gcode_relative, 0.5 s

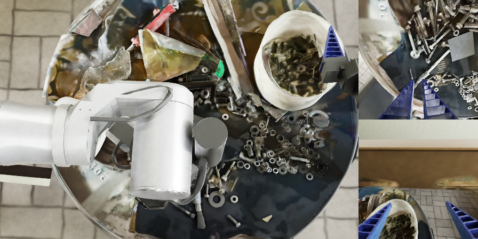R 536 -221 197, 94 15 -29, 15 -99 0, 103. L 292 52 77, 0 -1 -100, 81 -59 0, 17. Camera 186 36 879, 26 2 -97, 9 -100 0

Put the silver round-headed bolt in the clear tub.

T2 G91 G1 X-27.7 Y-61.3 Z-18.8 A0.0 B0.0 C0.0 S17.0
